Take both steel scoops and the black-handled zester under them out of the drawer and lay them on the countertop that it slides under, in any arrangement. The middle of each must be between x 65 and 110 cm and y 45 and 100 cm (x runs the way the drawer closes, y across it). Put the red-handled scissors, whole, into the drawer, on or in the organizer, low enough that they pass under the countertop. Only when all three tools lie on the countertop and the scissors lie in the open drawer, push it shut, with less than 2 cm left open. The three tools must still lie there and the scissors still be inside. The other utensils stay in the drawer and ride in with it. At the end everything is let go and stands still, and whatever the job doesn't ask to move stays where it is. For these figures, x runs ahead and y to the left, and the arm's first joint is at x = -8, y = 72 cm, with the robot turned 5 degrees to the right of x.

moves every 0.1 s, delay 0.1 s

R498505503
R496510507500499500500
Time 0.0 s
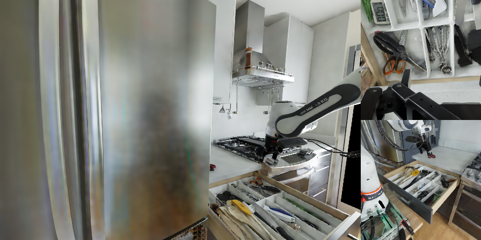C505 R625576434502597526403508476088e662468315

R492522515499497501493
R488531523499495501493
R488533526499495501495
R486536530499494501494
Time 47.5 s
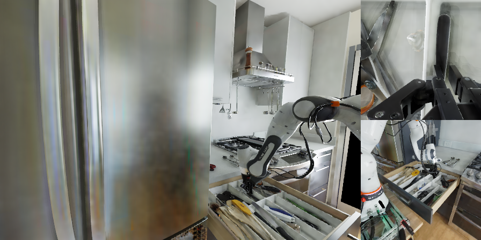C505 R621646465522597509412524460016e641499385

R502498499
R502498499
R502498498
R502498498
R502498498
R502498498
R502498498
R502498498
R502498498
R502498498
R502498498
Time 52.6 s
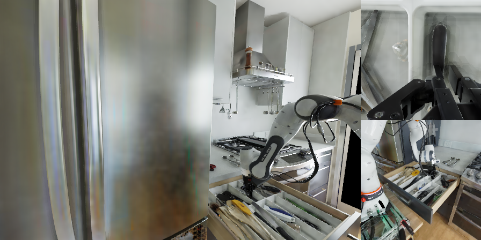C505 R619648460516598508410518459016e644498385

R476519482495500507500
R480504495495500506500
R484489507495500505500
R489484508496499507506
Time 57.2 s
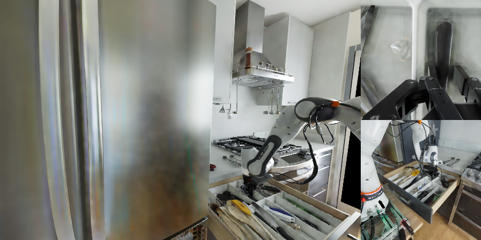C505 R619650462510599502409510459030e647501388

R502504504503500498500
R502504504503500498470
R502504503503500498470
R502504503502500498473
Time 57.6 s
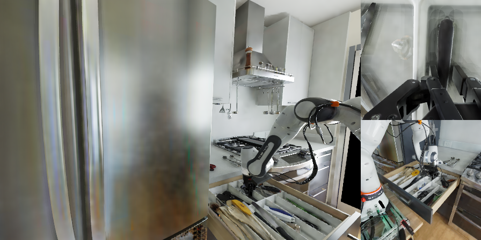C505 R619650462511599503410511459016e647501389

R503503503502500498484
R503503503502500498484
R502504502502500499484
R501504501
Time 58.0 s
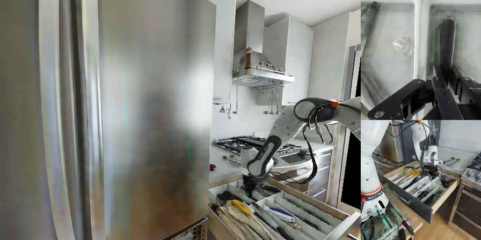C505 R620650463512599504410513459016e646501388

R501504501
R501504501
R501504501
R501497501
R501491501
R501476497499500504490
R501460493498500507490
R501451488496500510490
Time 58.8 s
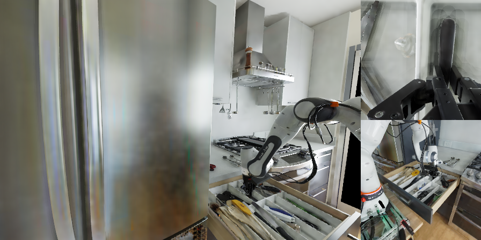C505 R619649464511599504409512459016e648499388

R502446481494500512490
R504457478494499509490
R504469479496498505490
R502481480497498503490
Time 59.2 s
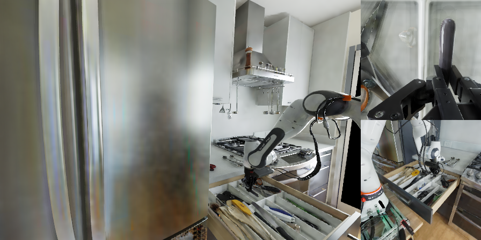C505 R620638464502600502408502460015e653495385

R499488481497498502490
R498489483497498502490
R500488486498498502490
R502488489
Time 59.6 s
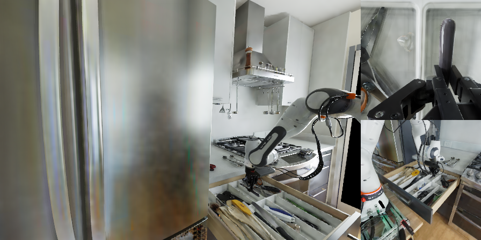C505 R619638461500600500409500459015e654492383

R503490493
R502494495
R500498498
hold
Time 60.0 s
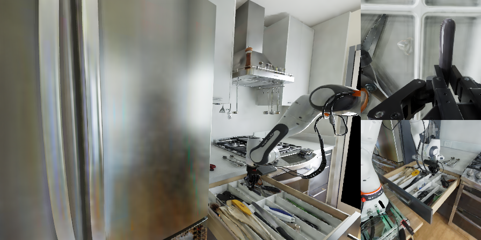C505 R620635459500600500409500458015e655490381

R499503501
R499503502
R499502503
R499502503
R499502503
R499502503
R499502503
R499502503
R499502503
R499502503
R499502503
R499502503
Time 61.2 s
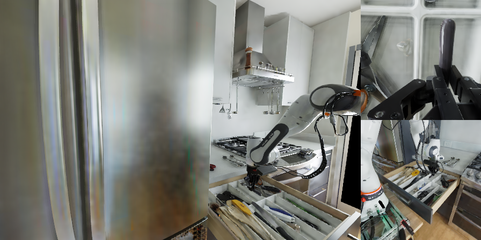C505 R620635459500600500409500458015e655490381

R500501502
hold
hold
hold
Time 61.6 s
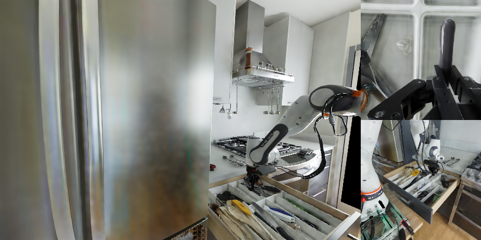C505 R620635459500600500409500459015e655490380

hold
R502495497
R503490494
R506474487
R509458480
R510439478
R510425477
R504422487
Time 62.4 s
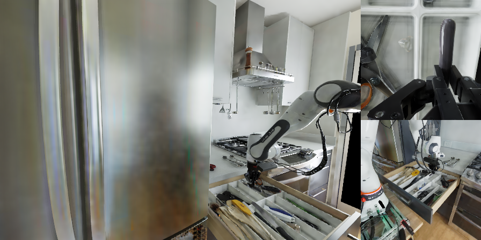C505 R620624459498600500409498459015e656485374

R498424497
R491444510
R485462522
R482478530
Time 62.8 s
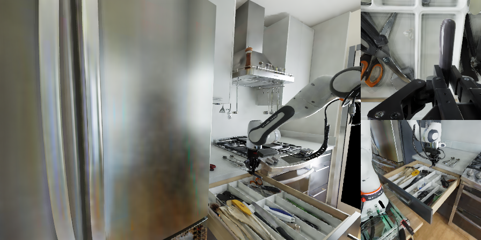C505 R618604461500600501409500459015e656479366

R479492536
R476501541
R475506544
R476508548
